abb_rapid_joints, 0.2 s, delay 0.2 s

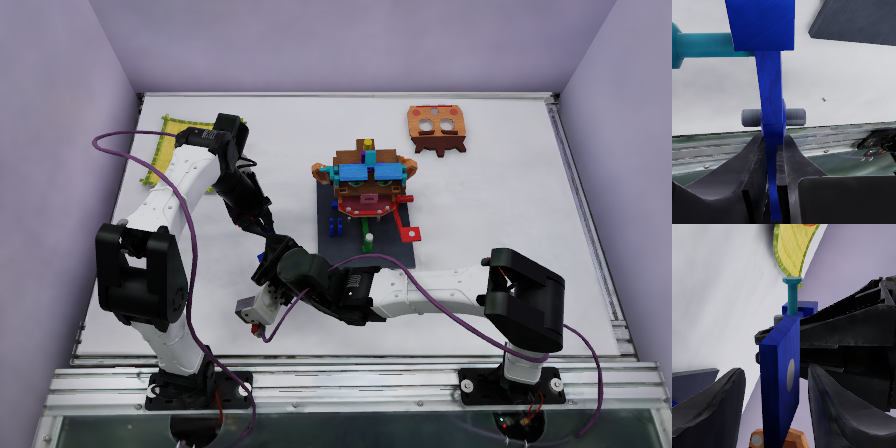R joints 73 105 67 8 21 -85, 236 155 153, 57 67 -47, 23 42 88, 34. L joints -12 97 83 -70 19 -36, 279 170 139, 0 -34 -94, 40 -86 31, 8. Camera -164 54 954, 49 -2 -87, -2 -100 1
T_ROB_R: MoveAbsJ [73.1,104.9,67.1,8.1,21.0,-84.9], vmax, fine, tool0;
T_ROB_R: g_MoveTo 33.5;
T_ROB_L: MoveAbsJ [-11.9,97.5,82.9,-70.2,19.1,-36.2], vmax, fine, tool0;
T_ROB_L: g_MoveTo 7.9;

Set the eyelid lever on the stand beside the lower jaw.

T_ROB_R: MoveAbsJ [73.1,104.8,67.0,8.8,20.7,-85.3], vmax, fine, tool0;
T_ROB_R: g_MoveTo 29.0;
T_ROB_L: g_MoveTo 0.0;
